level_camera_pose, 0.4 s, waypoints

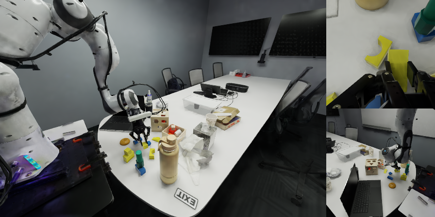R -126 507 544, 31 81 -49, -87 2 -50, 29. Camera 584, -1 44 90, 100 1 0
R469627386531581451413502450029

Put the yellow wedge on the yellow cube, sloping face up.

R456611377502581441400500495000
